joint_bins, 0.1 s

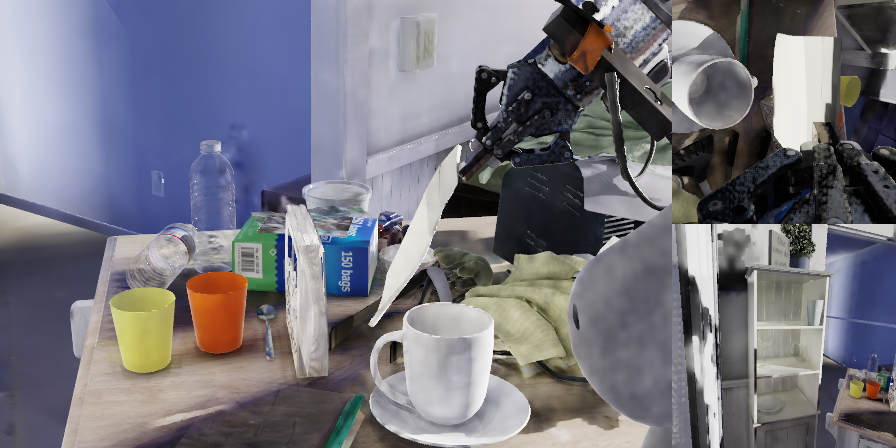R joints -27 -38 -37 -153 26 127 -4, 282 -293 280, 63 23 -74, 69 26 67, 2. Camera -18 543 516, 45 -83 -32, -88 -47 0

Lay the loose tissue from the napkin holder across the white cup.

130 131 120 125 131 131 119 0
